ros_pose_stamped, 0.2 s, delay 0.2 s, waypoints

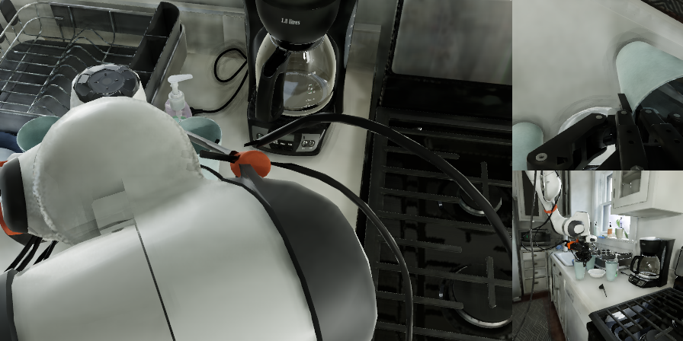R 605 19 112, 22 8 -97, 13 99 11, 5. Camera 3 9 906, 60 -21 -77, -35 -94 -2
pose: {position: {x: 0.6050, y: 0.0189, z: 0.1115}, orientation: {x: 0.070, y: 0.991, z: 0.048, w: 0.106}}
gripper: {position: 0.0051}

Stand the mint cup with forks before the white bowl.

pose: {position: {x: 0.6087, y: 0.0190, z: 0.1077}, orientation: {x: 0.074, y: 0.990, z: 0.050, w: 0.105}}
gripper: {position: 0.0366}
